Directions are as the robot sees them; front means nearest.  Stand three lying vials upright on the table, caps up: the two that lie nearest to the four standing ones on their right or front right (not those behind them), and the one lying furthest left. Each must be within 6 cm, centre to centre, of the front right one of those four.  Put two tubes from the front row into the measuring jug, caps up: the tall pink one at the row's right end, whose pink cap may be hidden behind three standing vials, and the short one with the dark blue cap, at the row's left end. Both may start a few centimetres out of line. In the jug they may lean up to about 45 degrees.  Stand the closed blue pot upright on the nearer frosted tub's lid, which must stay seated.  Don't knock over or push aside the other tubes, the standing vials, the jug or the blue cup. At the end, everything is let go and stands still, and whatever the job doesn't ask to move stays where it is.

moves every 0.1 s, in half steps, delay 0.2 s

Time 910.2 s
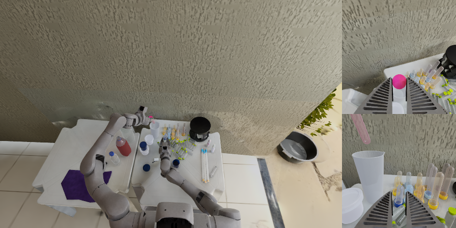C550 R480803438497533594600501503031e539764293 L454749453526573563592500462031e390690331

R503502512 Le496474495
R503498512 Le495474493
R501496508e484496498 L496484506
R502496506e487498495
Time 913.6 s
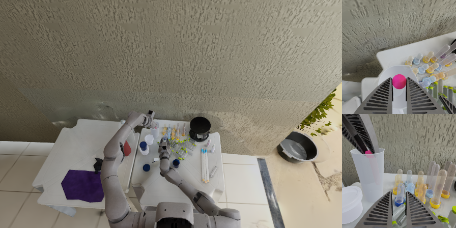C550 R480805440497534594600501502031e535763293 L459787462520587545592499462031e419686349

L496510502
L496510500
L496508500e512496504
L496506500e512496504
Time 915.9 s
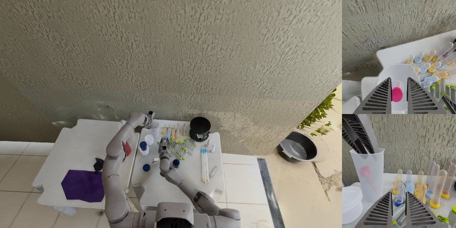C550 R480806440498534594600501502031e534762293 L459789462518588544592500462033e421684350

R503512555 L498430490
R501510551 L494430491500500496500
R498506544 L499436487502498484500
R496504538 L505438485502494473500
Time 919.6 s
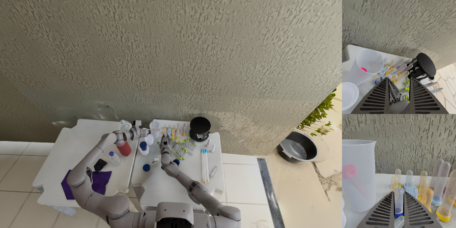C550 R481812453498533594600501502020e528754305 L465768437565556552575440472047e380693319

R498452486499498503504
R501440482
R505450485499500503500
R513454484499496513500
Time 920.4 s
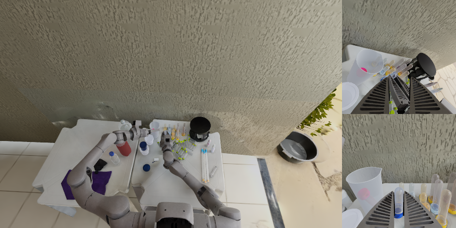C550 R481792448488533594599515507020e543762299 L465768437565556552575440472047e380693318

R527468472495488536500 L508496493500498489500
R527466472497490536500 L516494481502496478500
R528464473497490536500 L521490472502494469500
R529462475497490536500 L521494466500494463500
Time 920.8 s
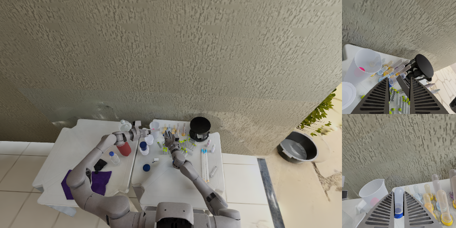C550 R486783443473530591590541514020e553766292 L467767436567552553571436472047e379694317

R531460476497490536500 L520496464500492463500e486532467
R526464474497488536500 L522500463498492464500e490536470
R526464474497488536500 L523510456497494462500
R528466473497490536500 L524506458497494462500
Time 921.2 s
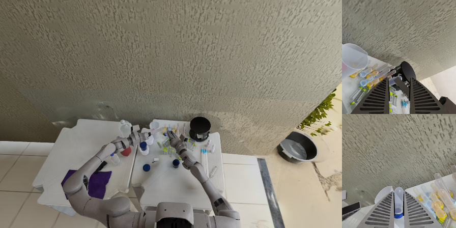C550 R491774439458522588575564520020e561768286 L472761431576531557554420473047e377698311

R526464474497490536500e511504474 L523498462499492461500
R526464474497490536500 L525500462499492461500
R521464472497488536500 L525500462499494461500
R524464473497488536500 L528496463499494461500
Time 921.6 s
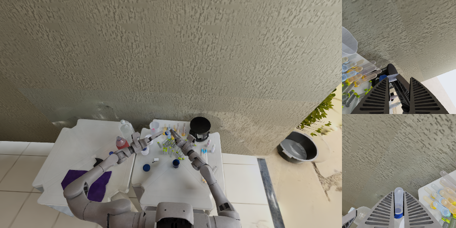C550 R497764433446508584550583524020e565768281 L477759423578506562527407475047e376706308

R527466476497490534500 L528496463499494461500
R527466476497490534500 L532496467498494464500e515566489
R527464476497488536500 L534496473499494466500e520570490
R521478483498492527500 L537502489497496477500
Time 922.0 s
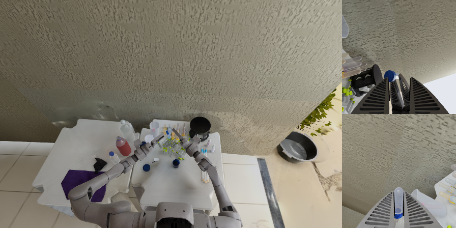C550 R501756429439496579528593526020e567768279 L481756417575487565505404474047e378714307

R514490492497496514500 L535502507497498488500
R510492494499498509500 L528492517500500494500
R509492496500498506500 L524492516
R508498499 L517496510
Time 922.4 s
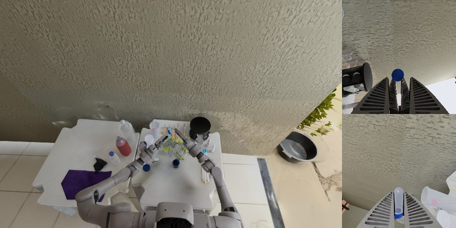C550 R504751425436486576510596526020e568768278 L488755417571477566492404475047e382724308

R507498501 L514498507
R505496502 L514498507
R505496502 L514498507
R505498502 L513500505
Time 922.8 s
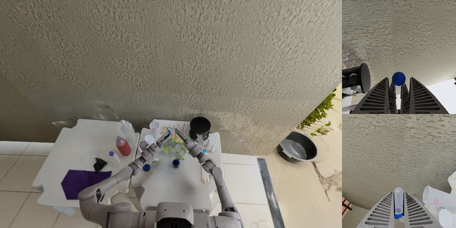C550 R504751425436486576509596525020e568768278 L490754419571476566492404475047e383725309

R505498502 L511500506
R504498500 L511500506
L512500504
L512500502
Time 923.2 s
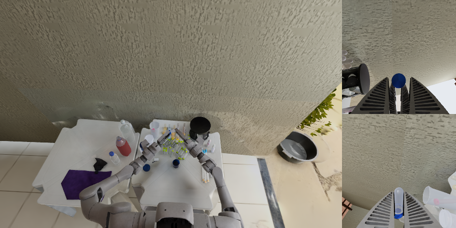C550 R504751425436486576509596525020e569768278 L491753421571476567491404475047e384726310

L508502499
L506504498
L506504498
L505504496
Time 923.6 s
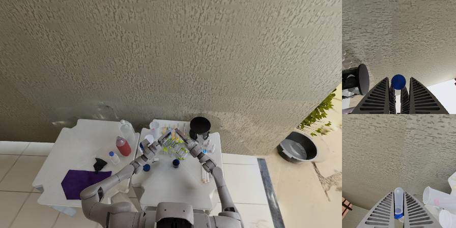C550 R505751425436486576509596525020e569768278 L492753422571476567491404475047e385726311

L503502497
L504502498
hold
hold
hold
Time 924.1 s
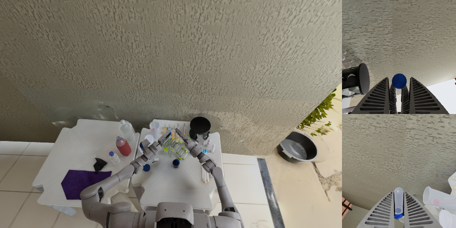C550 R505751425436486576509596525020e569768278 L493753421571476566491404475047e385726311

hold
L500500500499498498479
L500500500499498498479
L498500501500500500491
L498500501500500500495
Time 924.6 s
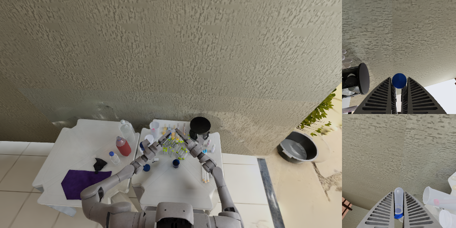C550 R505751425436486576509596525020e569768278 L493753421571476566491404475032e385726311

L498500501500500500495
L498500501500500500495
L500500500500500500505
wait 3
R498500501501500502514
R498500501501500502513
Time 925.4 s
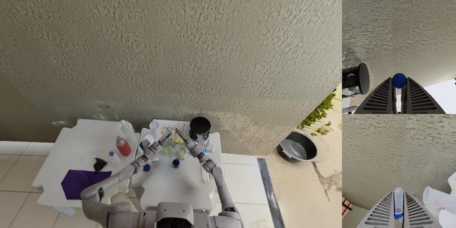C550 R505751425436486576509596525020e569768278 L493753421571476566491404475032e385726311

R500502500498500501509
hold
hold
hold
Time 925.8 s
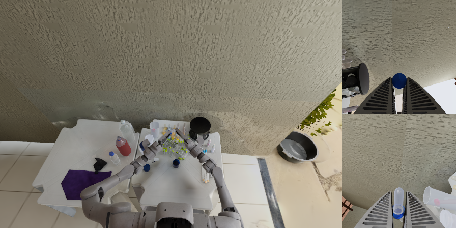C550 R505751425436485576508596525031e569768278 L493753421571476566491404475031e385726311

R509504490 L493502494
R518506480 L486504486
R528508458498500496500 L476506484500500504500
R534512441498498494500 L466508486497498510500
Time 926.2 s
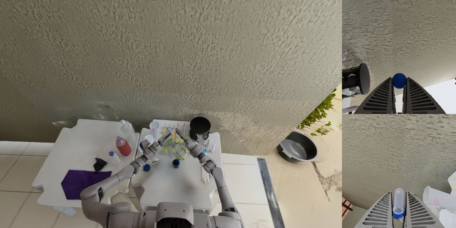C550 R506751424437485576508596525031e569768276 L492754421571476566492404475031e384726310

R519514458 L475504493499498507500
R483512468489498485500 L477500514499498518500
R459504469484496472500 L475498530498496531500
R451496464483496468500 L471486535500498537500
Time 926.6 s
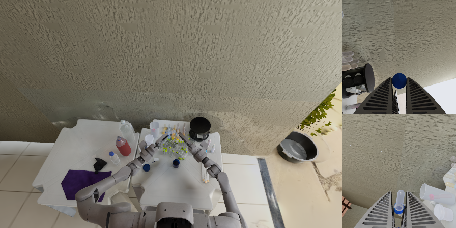C550 R510753416436490576512597523031e574768270 L487756419572482567498403477031e381721308

R451498464483496468500 L471488535500498537500
R454500467485494469500 L471488535498498538500e484456487
R459504474485494469500 L473486535497498536500e487462488
R468516479485494467500 L476506525495498536500
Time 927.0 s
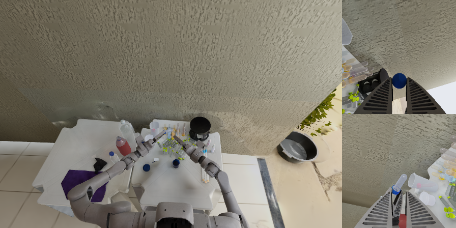C550 R501755410434515574533594510031e576767270 L481756426572503569523405479031e377711307

R474520485485494467500 L477500529497498536500
R484532493485496467500 L476484536499498535500
R490538497485496469500 L478486535500500537500
R496544502483496470500 L478484535500500537500
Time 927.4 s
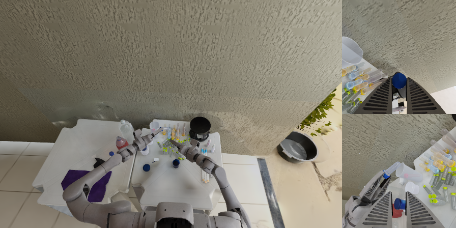C550 R495761405438540568554584500031e578765280 L475758432567524571548414484031e375704306

R502548506483496468500e560448583 L477484538497498536500
R503548507485494467500e610404600 L477484538497498536500e510506524
R532546526487502464500 L479482539499500535500e514512529
R538538534489504463500 L482502531497500536500
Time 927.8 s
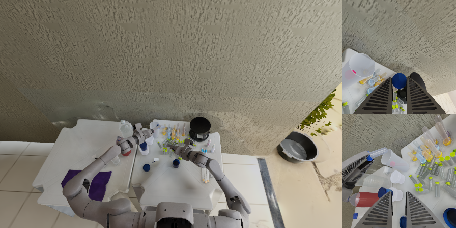C550 R490774401445561557571570493031e583758294 L469757440556543571570429488031e376700309

R532528537490502465500e548356618 L481494534497498536500
R529516544491502467500 L481486538497498536500
R522510547493502468500 L481484538497500536500
R508518536492498469500 L481484538499500535500
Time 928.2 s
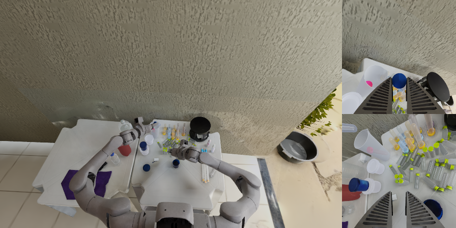C550 R493790399461581545586549486031e596735315 L463758446541559570586450492031e380701316

R503518533490498470500 L481484538499500535500
R498524527492498475500e438424566 L490492528499500530500
R495518526498498484500 L499494520499500524500
R494520517497498488500 L501500513499500518500
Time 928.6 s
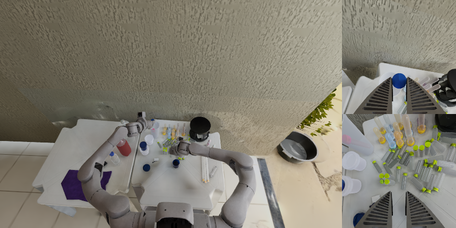C550 R496799402480591535595527484031e590716332 L457758453524569568596473494031e387698327

R499528503495498489500 L500498511500500515500
R499518498497500493500e479468517 L500498506501500508500
R500512500e489462515 L504500505500500506500
R498502516 L500502504500500506500e506482509
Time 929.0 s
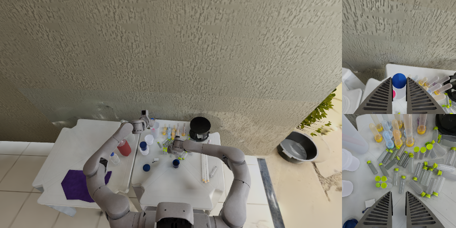C550 R495804404487594532597519485031e582711338 L456759455514572568599485495031e392696332

R500506511 L502502504500500506500e505478507
R502512506499500498500e490478508 L500486506
R504514505e489472511 L504490505503500501500
R501500513 L503498503502500504500
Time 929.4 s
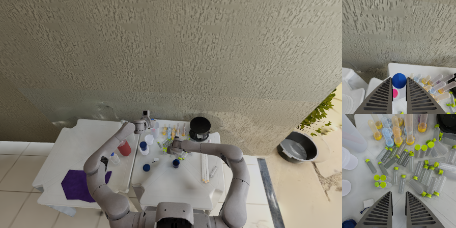C550 R495806404488594532597518485031e580707339 L456761455511573567599490495031e393694334

R500504511 L502500504
R502508506 L503498503502500504500e505478507
R503508503e493486505 Le504478505
R504506500e495486504 L503480507
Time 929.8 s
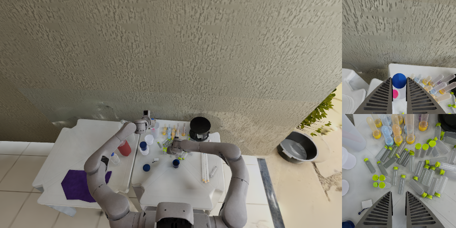C550 R494808405488594532597518485031e579704341 L456762455509574567600492495031e393694334

R501494508 L504486505
R502496506 L505492502
R502498504
hold
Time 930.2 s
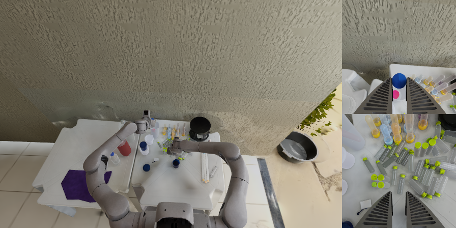C550 R495809405488594532597517485031e578703341 L456761455508573568600493496031e394691335

hold
hold
hold
hold
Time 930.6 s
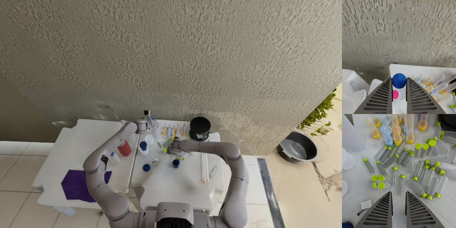C550 R495808405488594532597517485031e578703341 L456761455509573568600493495031e394691335

L500510504496500500500
L500520506494500500500
L503542514487502501500
L506562519483502500500
L505566522486502502500
L505560517488502503500
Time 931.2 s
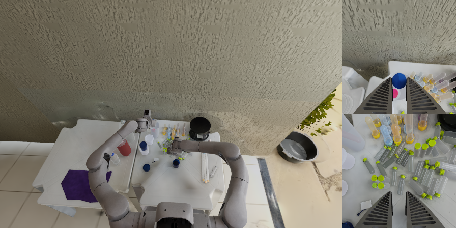C550 R495808405488594532597517485031e578703341 L457769458510578562600491496031e399691339

L503546512493500503500
L503536507
L500534506
L498536505e514502507
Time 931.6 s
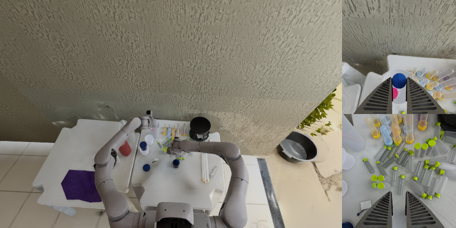C550 R495808406488594532597517485031e578703341 L458777461509581557600492496031e406692343

L498530505e514500507
L499512509
L499508507
L497512503
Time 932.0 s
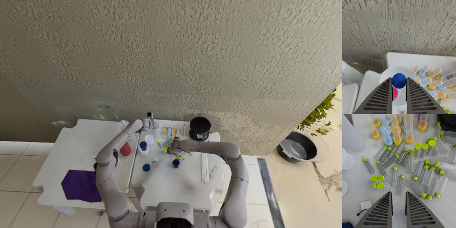C550 R495808406488594532597517485031e578703341 L459784461509582557600492495031e407693344

L496514502
L496516502
L494516502
L496516502
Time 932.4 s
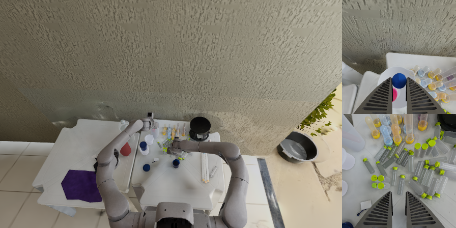C550 R495808406488594532597517485031e578703341 L459785462509581557600492495031e408693345

L496514502
L496508502
L494506500
L496504500
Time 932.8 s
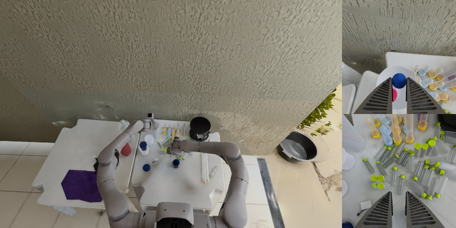C550 R495808406488594532597517485031e578703341 L459787462509581557600492496031e409694345

L496504500
L494504500
L496502502
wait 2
L498502501498500501514
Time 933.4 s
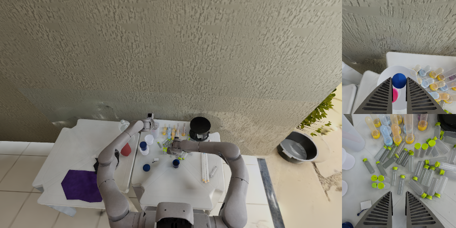C550 R495808406488594532597517485031e578703341 L459787462509581557600492496031e409694345

L497502499498500501505
L502498499
hold
hold
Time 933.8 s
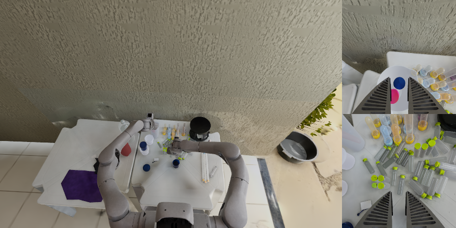C550 R495808406488594532597517485031e578703341 L458788463508582557600493496038e409694345

hold
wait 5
R499514503 L500486494500500500490
R498528505 L499470492500500500490
R495546504 L497444488499502498500
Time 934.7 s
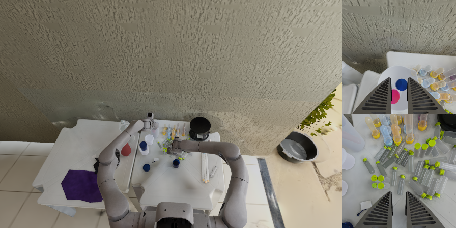C550 R495809406488594532597517484031e578704341 L458787462508582556600493496031e409693345

R493558505 L497428486
R494560502 L495428489
R494550500 L501432482494508490500
R493544499 L506432474488514481500
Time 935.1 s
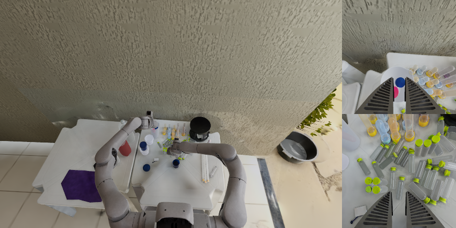C550 R495817408489594533597517484031e575707341 L458778459509583556600492495026e406690344

R494528496 L509452459485516478500
R497514493 L520476442482520477500
R497506493 L511492459489512485500
R497506493 L509494459489510485500
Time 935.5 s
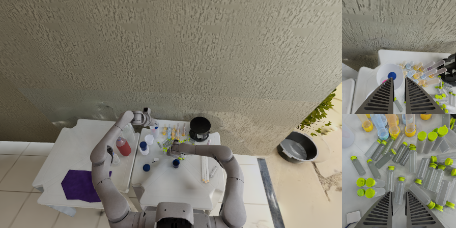C550 R494823409489594533597517484031e573711341 L462768452526585546597478485026e403684342

R497506493 L524496443485516478500
R497506493 L514498455488512486500
R499506492 L509498459488510487500
R499506492e497492503 L516496455489514483500
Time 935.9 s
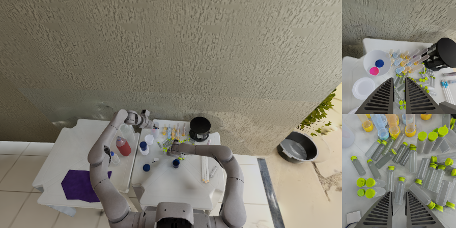C550 R494823409489594533597517484031e573711341 L466767441541585534591465479026e401683340

R499506492e497492503 L515498457489512485500
R499506492 L507500475493506492500e504478500
R499506492 L505502481493506494500e507474501
R498506490 L507480491498504490500
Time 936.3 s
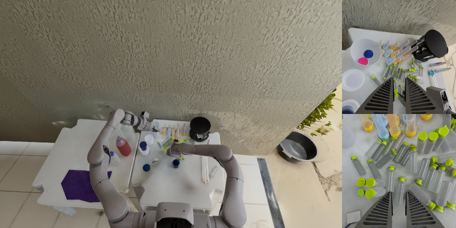C550 R494823409488594533597518484031e573710341 L469768432551583523585454474026e401682340

R498506490 L507490484497504493500
R499506492 L501502482496506495500
R499506492 L503504486496506495500e508482503
R498506490 L504502488e508478503
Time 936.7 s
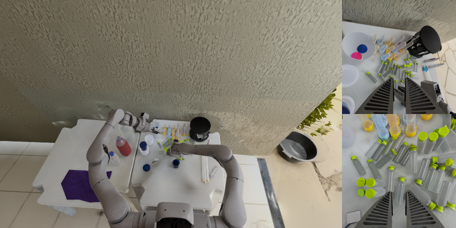C550 R494823409488594533597518484031e572710341 L471767429557580518581449473026e402679340

R498506490 L505486502501500497500
R499506492 L507486501500502496500
R499506492 L505496496498502496500
R498506490 L501502491498502496500
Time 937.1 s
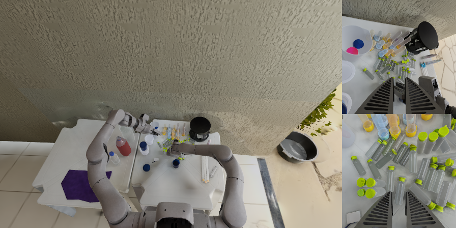C550 R494823409488594533597518484031e572710341 L472767426559579515579446472026e403677341

R498506490 L500502494e507482501
R499506492 L497504497e510482503
R499506492 L504480516
R498506490 L506488509
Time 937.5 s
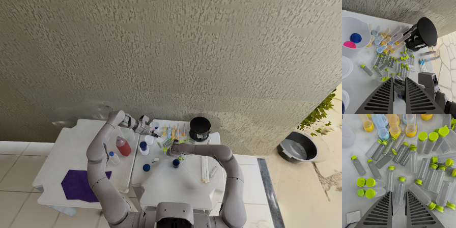C550 R494823409488594533597518484031e572710341 L472769423561579512578444473026e404676341

R499506492 L504494505
R499506492 L504494505
R498506490 L502496504
R499506492
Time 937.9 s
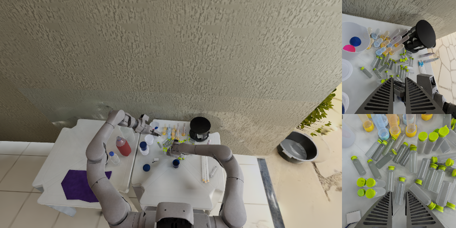C550 R494823409488594533597518484031e572710341 L472767424561578513578444472026e404674341

R499506492
R498506490
R498502490497498499481 L500500500500500500507
R499500492497498499481 L500500500500500500507
R501500493497498499491
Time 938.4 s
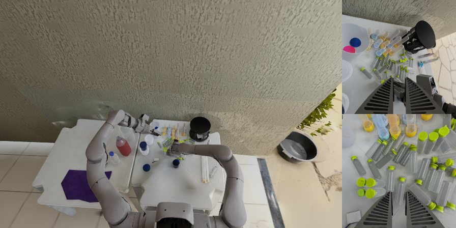C550 R494823409488594533597518484026e572710341 L472767424561578513578444472027e404674341

R500500496 Le508492503
R500486496 Le510488504
R498470494 L501496502
R496446495503496503507
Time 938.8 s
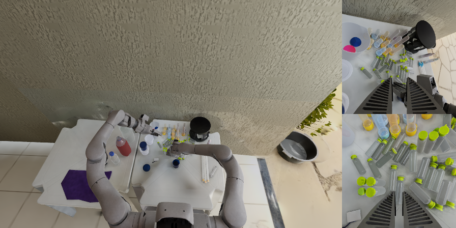C550 R494823409489594532597517484016e573709341 L472767424561578513578444472032e404674341

R494428496507494506500
R500438504506496504500 L499506498
R500440504513490510500 L499504498e513486505
R495434498521482513500 Le514482503
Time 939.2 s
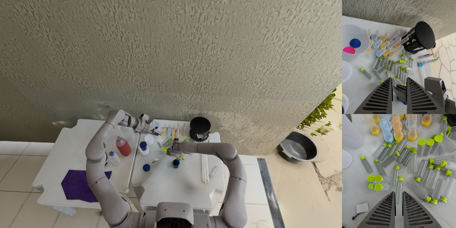C550 R494814407487593533597519487016e578704341 L472767425561578513578444472032e405672341

R500436496524480516500 L501488508
R500438494525478520500
R501440493525478520500 L505506485494504496500
R501438493525478518500 L514506471490508491500
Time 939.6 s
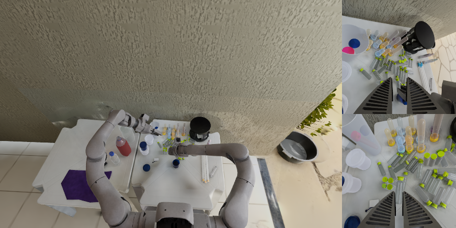C550 R492801406473586544596529503016e589698336 L473766425561578514578444471032e406671341

R501438493525478518500 L523510452486514486500
R501440493525478520500e567514436 L531514438482518482500
R501440493525478520500e563522431 L538520439482516482500
R503452486522478517500 L538524450486514486500
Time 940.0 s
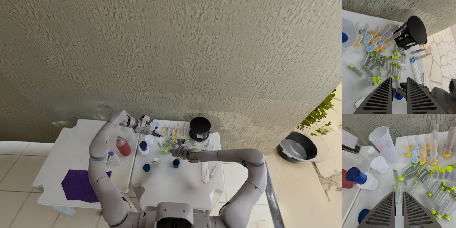C550 R492789405454572552589538525016e604697326 L477766419569572504570435469032e409672344

R504472488513486510500 L522520469491508493500e535508516
R504490490506494504500 L519522488e526502511
R498490490506494504500 L525512498501502497500
R498490490504494505500 L522518495
